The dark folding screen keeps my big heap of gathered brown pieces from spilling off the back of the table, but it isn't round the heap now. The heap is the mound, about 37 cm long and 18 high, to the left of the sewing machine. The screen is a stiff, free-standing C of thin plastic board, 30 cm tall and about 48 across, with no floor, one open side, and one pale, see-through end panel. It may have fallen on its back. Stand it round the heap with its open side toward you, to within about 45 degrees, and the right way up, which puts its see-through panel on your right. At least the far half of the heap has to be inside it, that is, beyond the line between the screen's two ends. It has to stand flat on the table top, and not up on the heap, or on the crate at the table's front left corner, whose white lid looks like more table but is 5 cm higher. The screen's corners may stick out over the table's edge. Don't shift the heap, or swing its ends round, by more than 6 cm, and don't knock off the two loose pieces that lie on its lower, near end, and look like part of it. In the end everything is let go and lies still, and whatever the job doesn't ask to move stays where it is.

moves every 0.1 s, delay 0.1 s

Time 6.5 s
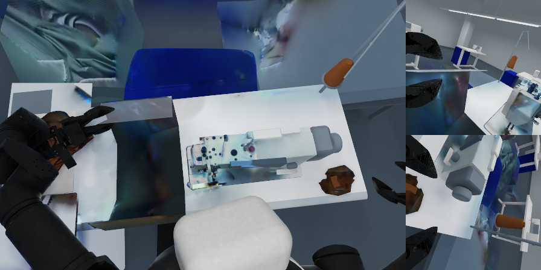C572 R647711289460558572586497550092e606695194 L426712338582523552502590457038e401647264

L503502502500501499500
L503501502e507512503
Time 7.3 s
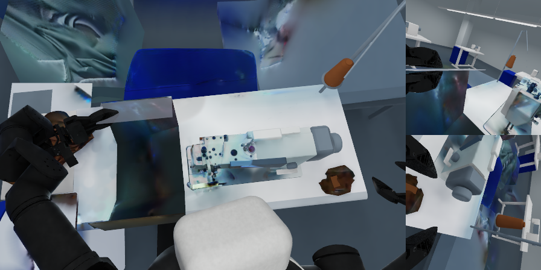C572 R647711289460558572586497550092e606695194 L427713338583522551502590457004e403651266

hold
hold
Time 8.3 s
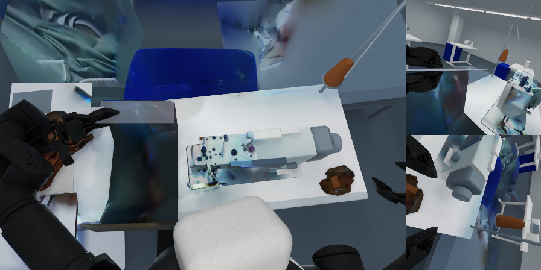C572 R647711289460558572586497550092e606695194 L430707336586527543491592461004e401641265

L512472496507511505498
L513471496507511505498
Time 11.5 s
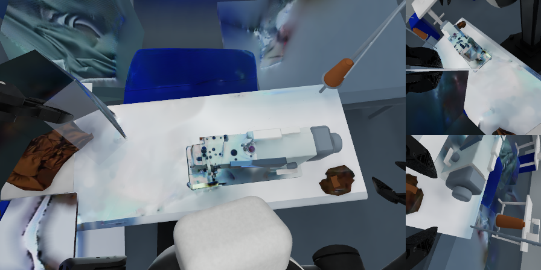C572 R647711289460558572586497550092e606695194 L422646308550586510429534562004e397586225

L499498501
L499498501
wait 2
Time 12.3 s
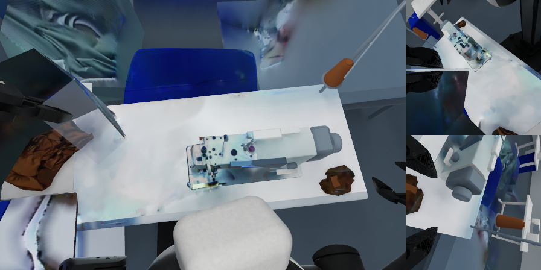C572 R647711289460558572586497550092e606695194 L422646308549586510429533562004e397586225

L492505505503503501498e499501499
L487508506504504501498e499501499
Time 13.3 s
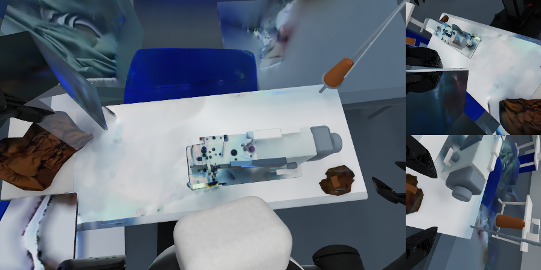C572 R647711289460558572586497550092e606695194 L404655314546587516445513583004e395587222

L476517487505511504497e498502493
L478516484504511503497e498502493
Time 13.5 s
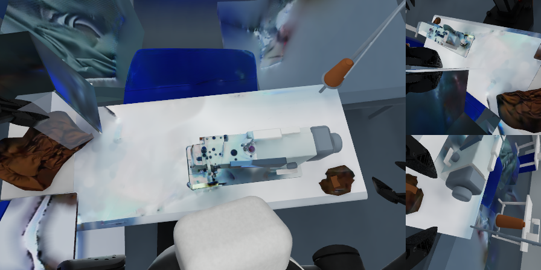C572 R647711289460558572586497550092e606695194 L399658312544588516452508588004e395588221

L480516481503511503497e498502493
L482515479503511503497e498502493
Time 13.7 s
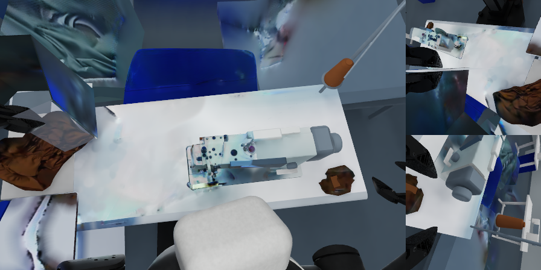C572 R647711289460558572586497550092e606695194 L395662309544589515460504592004e394588219

L486514478502510502497e498502493
L488512479502509501497e498502494
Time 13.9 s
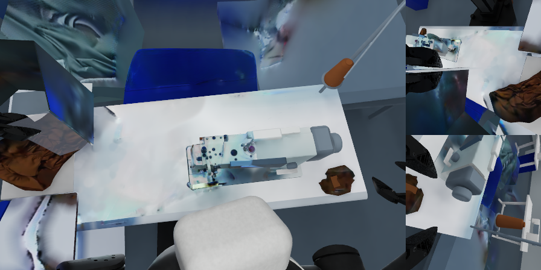C572 R647711289460558572586497550092e606695194 L392665304543589513468502595004e394588218

L490510481501508501497e499501495
L492508483501506501497e499501496
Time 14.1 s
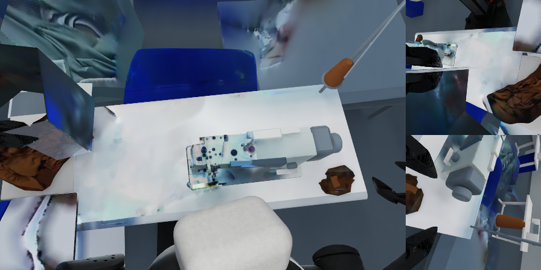C572 R647711289460558572586497550092e606695194 L390667300543589511474500597004e393589217

L495505488501505500497e500500497
L498503493e500500499
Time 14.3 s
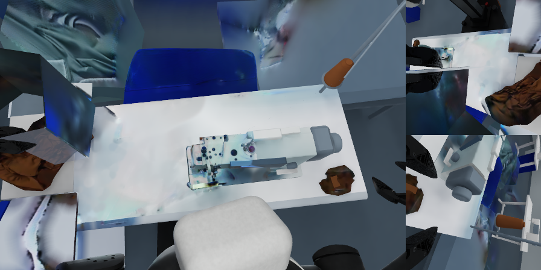C572 R647711289460558572586497550092e606695194 L388669297543590510479500598004e393589216

L499501498e500500500
L500500500
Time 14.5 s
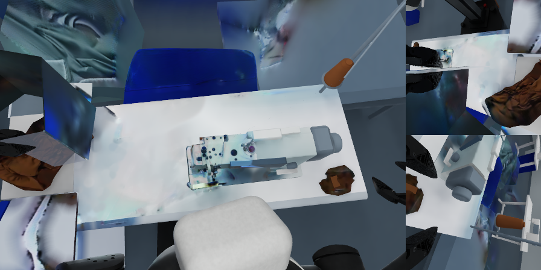C572 R647711289460558572586497550092e606695194 L388669296543590509480500598005e393589216

hold
hold
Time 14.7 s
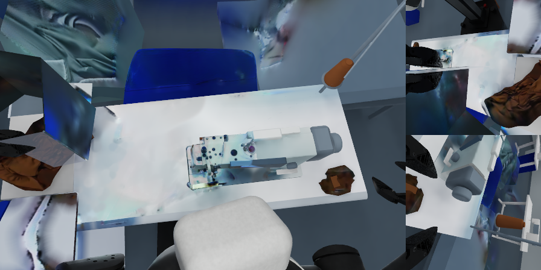C572 R647711289460558572586497550092e606695194 L387669296543590509480500598005e393589216

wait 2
L500505499501502500497
L498511497502503500497
L497515495503503500497
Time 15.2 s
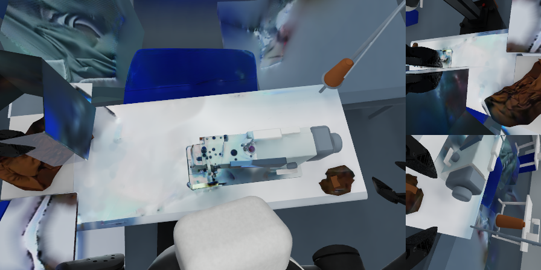C572 R647711289460558572586497550092e606695194 L387670295543590509482498598005e393589215

L497515494503503500497
L498514495503504499497
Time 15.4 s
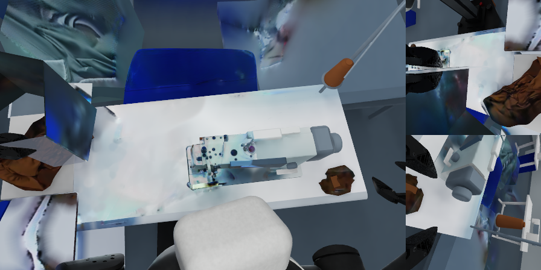C572 R647711289460558572586497550092e606695194 L386673294543590510484496599005e392591215

L498515495502504499497
L499516497e498503503
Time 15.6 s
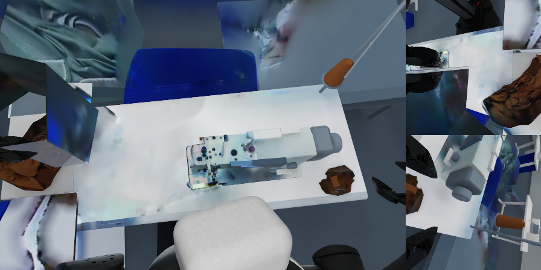C572 R647711289460558572586497550092e606695194 L386676293543589511487495599005e390592214

L499515498501501500497e499501504
L499516497
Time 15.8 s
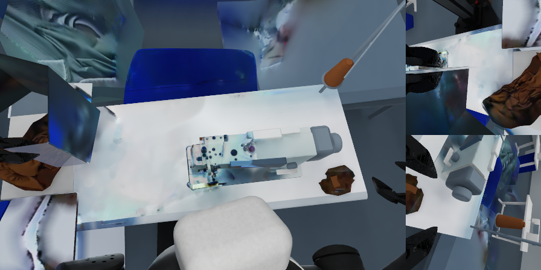C572 R647711289460558572586497550092e606695194 L386678293544589511488493599005e390593214

L499517498500500500497
L501517498501501499497
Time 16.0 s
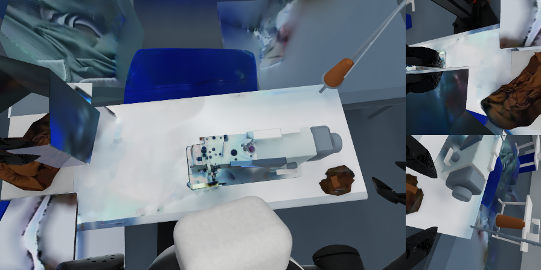C572 R647711289460558572586497550092e606695194 L385681293543590512489493599005e390594215

L501517498
L501517498
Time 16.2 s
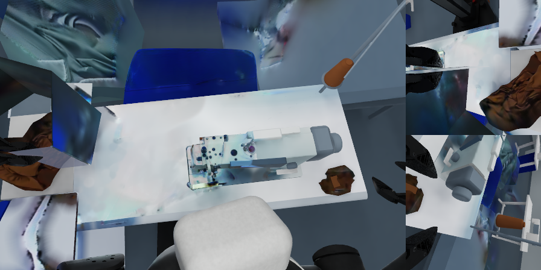C572 R647711289460558572586497550092e606695194 L385684292543589512489492599005e389595215

L500513499500501500497
L501513499
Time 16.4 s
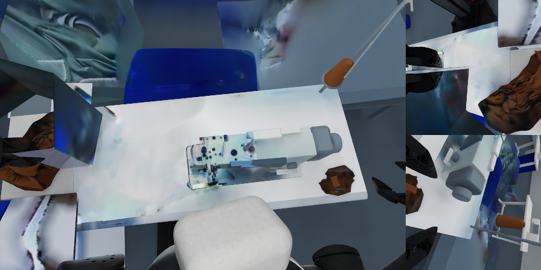C572 R647711289460558572586497550092e606695194 L385687292543589512490492599005e388596215

L501514500
L502516500
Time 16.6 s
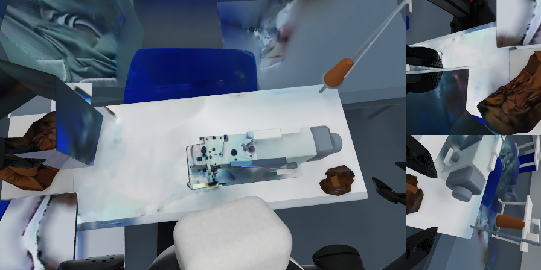C572 R647711289460558572586497550092e606695194 L384689292543589512491492599005e387597216

L502517500
L501517500
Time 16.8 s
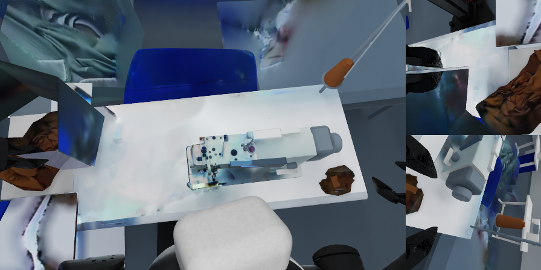C572 R647711289460558572586497550092e606695194 L385692292543589512491492599005e387599216

L501517499
L501517500
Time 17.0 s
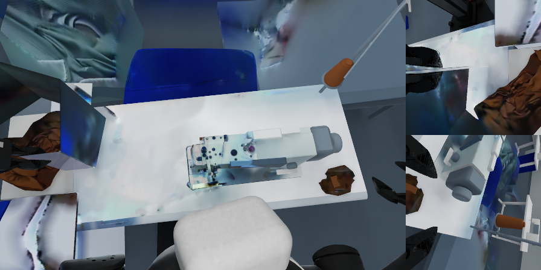C572 R647711289460558572586497550092e606695194 L385695292543589512491492599005e386600217

L501513500
L501513500
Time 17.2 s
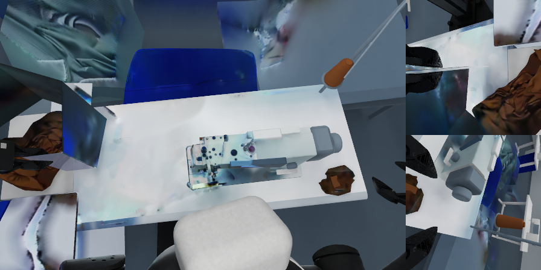C572 R647711289460558572586497550092e606695194 L385698292543589511491492599005e385602217

L501514501
L502516500
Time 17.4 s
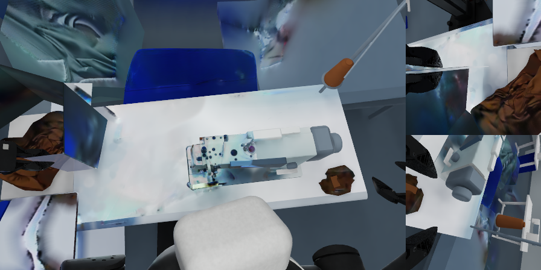C572 R647711289460558572586497550092e606695194 L384700292543589512491492599005e385603218

L502517500
L501517501
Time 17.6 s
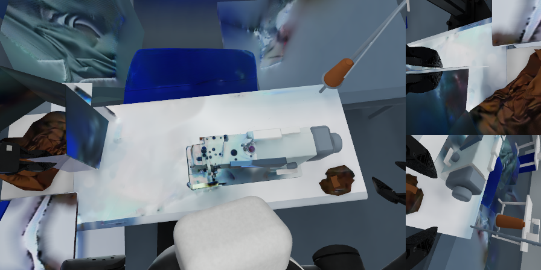C572 R647711289460558572586497550092e606695194 L385703292543589511491492599005e384605218

L501516501
L501515501
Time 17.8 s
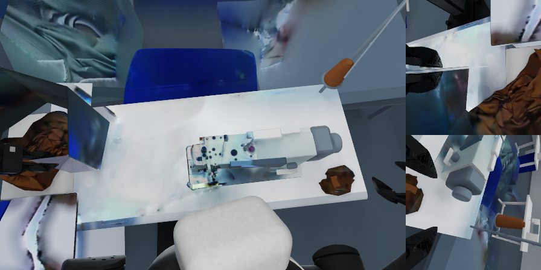C572 R647711289460558572586497550092e606695194 L385706292543589511491492599005e384606219

L501512501
L502511501
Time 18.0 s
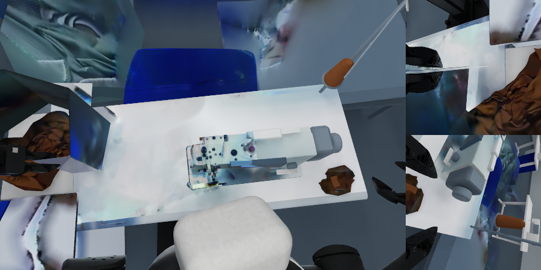C572 R647711289460558572586497550092e606695194 L384709292543589511491492599005e383608219

L502511501
L502511501
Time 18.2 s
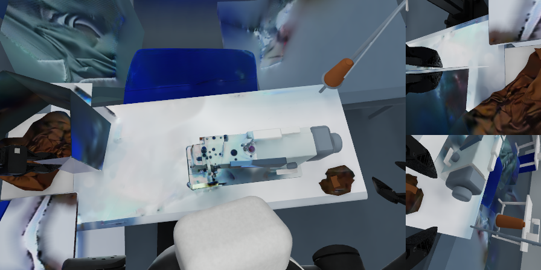C572 R647711289460558572586497550092e606695194 L385711292543589511491492599005e383609219

L501510500
L501509501
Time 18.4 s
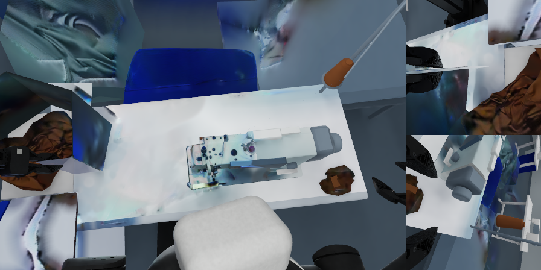C572 R647711289460558572586497550092e606695194 L385713292543589511491492599005e382610219

L501509501
L502508501
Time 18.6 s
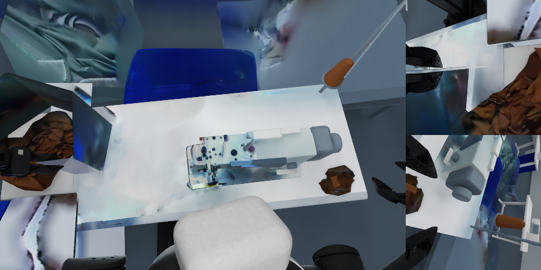C572 R647711289460558572586497550092e606695194 L385714292543589511491492599005e382612220

L501507501
L501506501
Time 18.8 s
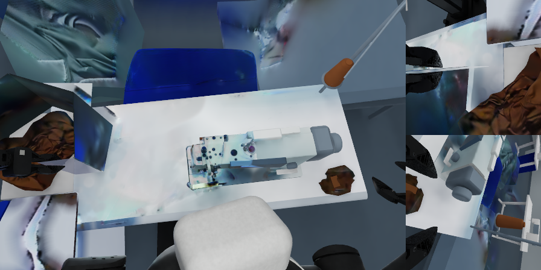C572 R647711289460558572586497550092e606695194 L385716292543589511491492599005e382612220

L501506501
L501506501
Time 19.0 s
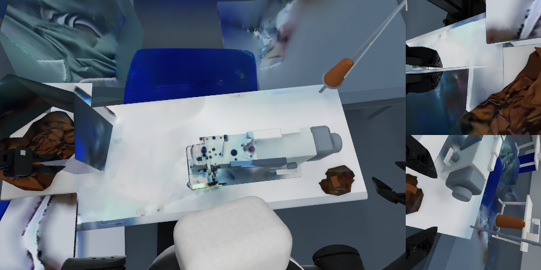C572 R647711289460558572586497550092e606695194 L385716292543589511491492599005e381613220

L501505501
L502505500
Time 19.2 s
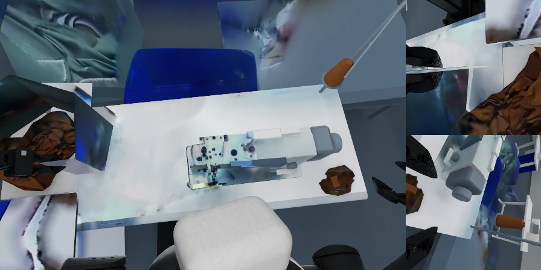C572 R647711289460558572586497550092e606695194 L385717292543589511491492599005e381614220

L502505500
L502506500
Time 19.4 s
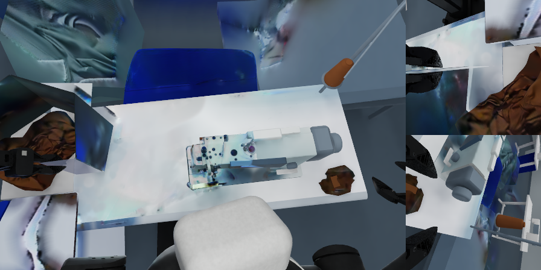C572 R647711289460558572586497550092e606695194 L384718292543589512491492599005e381614220

L502506500
L501505501
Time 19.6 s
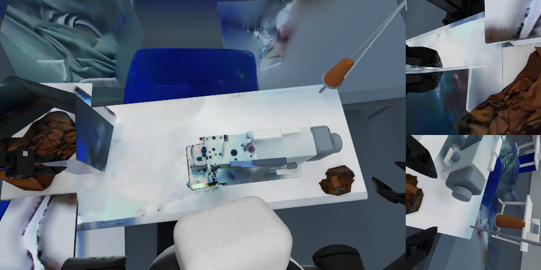C572 R647711289460558572586497550092e606695194 L385719292543589511491492599005e381615220

L501505501
L501505501
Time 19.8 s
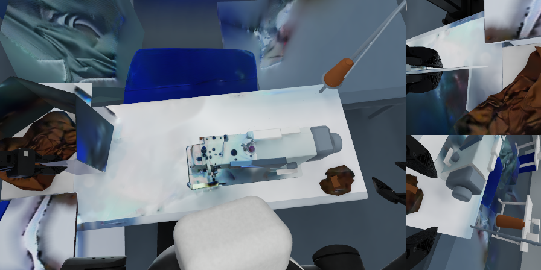C572 R647711289460558572586497550092e606695194 L385720292543589511491492599005e381616220

L501505501
L501504501
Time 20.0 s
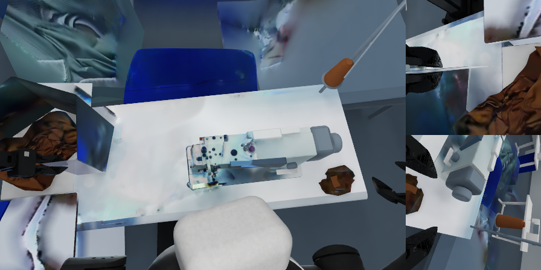C572 R647711289460558572586497550092e606695194 L385720292543589511491492599005e381616220

L501503500
L501503499
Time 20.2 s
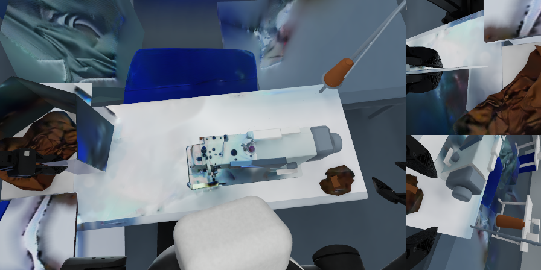C572 R647711289460558572586497550092e606695194 L385720292543589512491492599005e381616220

L501503499
L501503499
L501503499
L501503499
L501502499
L501502499500500499517
L501503499500500499517
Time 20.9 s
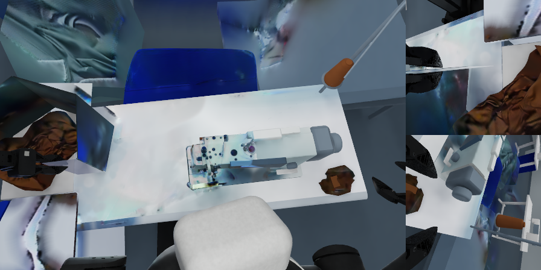C572 R647711289460558572586497550092e606695194 L385720292543589512491491599006e381617220

L502503498499500500514
L501501497499500500505
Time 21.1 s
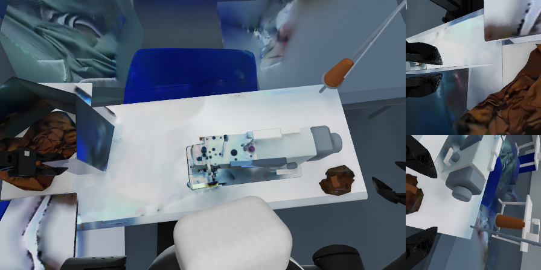C572 R647711289460558572586497550092e606695194 L385721293544589512490491599017e380617220

hold
hold
